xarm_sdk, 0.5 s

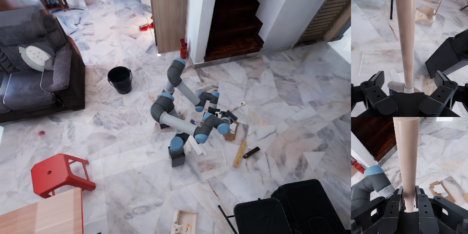R 434 -219 753, 54 62 -57, 54 -78 -33, 18. L 381 -110 453, -35 -62 -70, -94 24 26, 85. Camera -175 -786 1945, 15 48 -86, 96 -29 0
right.set_servo_cartesian([433.8, -219.2, 753.2, -150.1, -49.0, 11.2])
right.set_gripper_position(182)
left.set_servo_cartesian([380.8, -109.6, 453.0, 159.8, -41.8, -90.7])
left.set_gripper_position(849)

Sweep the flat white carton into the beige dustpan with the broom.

right.set_servo_cartesian([433.9, -219.3, 753.3, -150.1, -49.0, 11.2])
right.set_gripper_position(0)
left.set_servo_cartesian([371.1, -126.0, 434.5, 159.8, -41.8, -90.7])
left.set_gripper_position(450)
